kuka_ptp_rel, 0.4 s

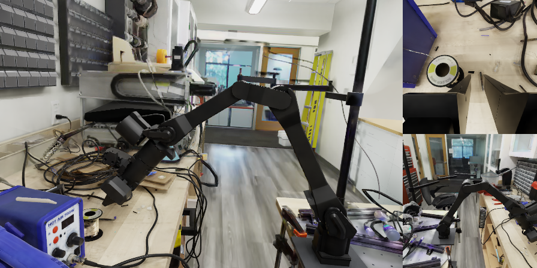R joints -8 120 84 -15 -8 -3, 533 -49 63, 64 6 -77, 0 -100 -7, 17. Camera 285 562 381, 4 -98 -21, -100 -6 6

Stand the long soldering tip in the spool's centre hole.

PTP_REL {A1 -0.97, A2 0.19, A3 -1.64, A4 1.60, A5 -0.48, A6 -4.71}
GRIP(17.5)
